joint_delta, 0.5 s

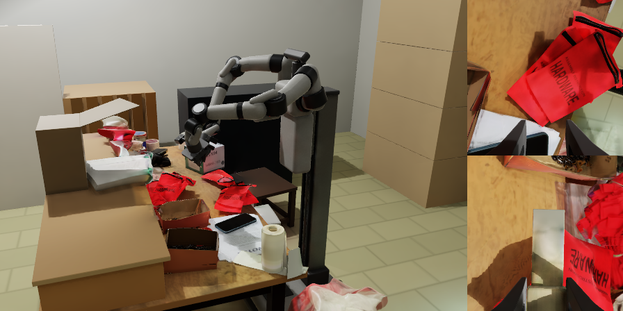R joints -86 40 -115 -90 35 -10 1, 441 -75 179, 43 57 -70, 85 0 52, 24. L joints -69 28 -60 -74 19 56 -85, 470 93 241, -34 -39 -86, -82 -32 47, 25. Camera 880 1717 880, -30 -89 -34, -95 32 0

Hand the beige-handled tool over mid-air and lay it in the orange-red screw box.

R583429571494236568687476 L500500500500500500500501
